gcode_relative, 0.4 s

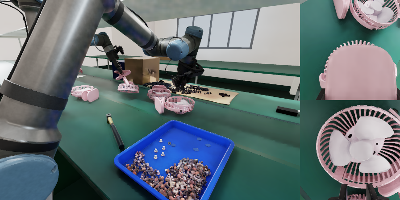R 710 -89 138, 12 35 -93, -99 1 -12, 28. L 528 346 172, 28 -48 -83, -46 -83 32, 80. Camera 162 -717 365, 46 82 -34, 87 -49 0

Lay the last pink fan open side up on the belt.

T1 G91 G1 X-41.1 Y53.3 Z8.1 A1.3 B-23.0 C30.6 S27.8
T2 G91 G1 X-24.4 Y6.7 Z5.6 A-19.1 B27.9 C13.9 S40.3
